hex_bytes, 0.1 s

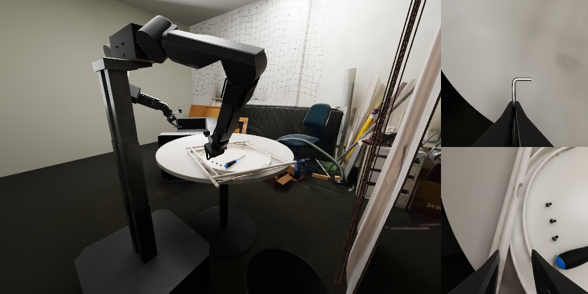R -50 321 815, -33 81 48, 77 -6 63, 37. L -352 262 1349, 48 87 11, 22 0 -98, 3. Camera 409, 0 31 95, 100 0 0

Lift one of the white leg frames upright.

8537C18557CD8B18BD9EF800800800800800800FFF
